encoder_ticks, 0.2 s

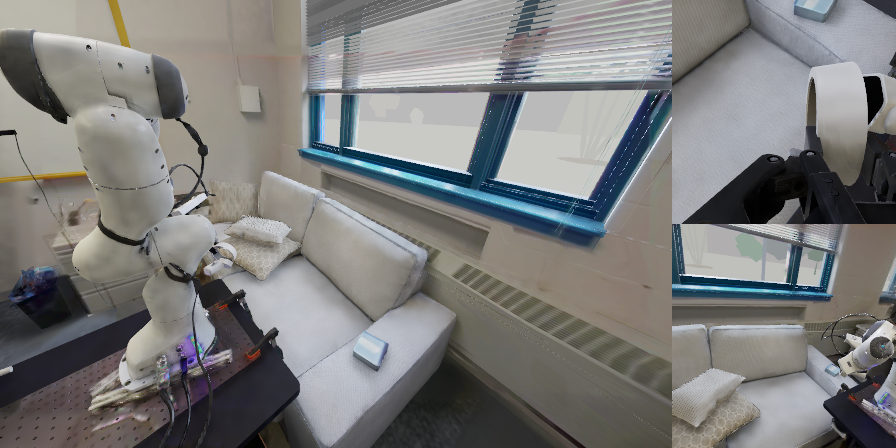R joints 90 -19 -9 -162 -41 107 -20, 170 203 526, 51 -49 -71, -77 -63 -12, 29. Camera -13 -613 1000, 63 64 -44, 73 -69 4
3072,1829,1942,203,1585,3269,1823,29

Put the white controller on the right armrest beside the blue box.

2998,1907,1878,270,1580,3262,1868,0
